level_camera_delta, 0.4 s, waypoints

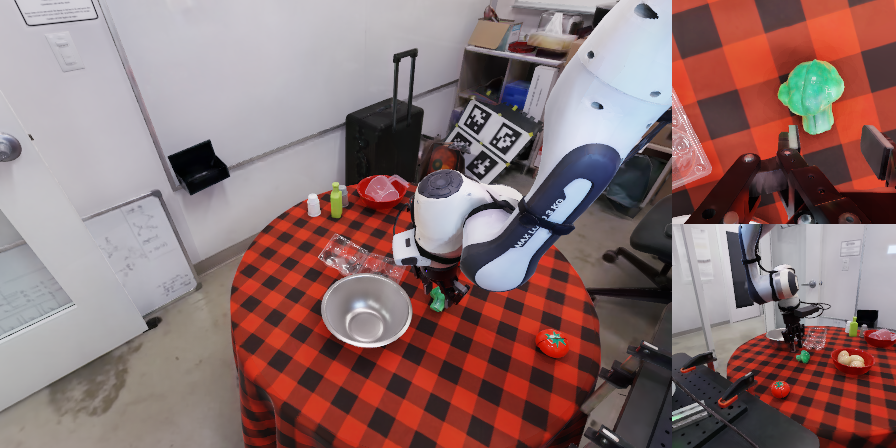R 208 638 519, 16 98 13, 65 0 -76, 50. Camera 699, -2 63 78, 100 4 0

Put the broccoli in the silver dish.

R498542508500501500501
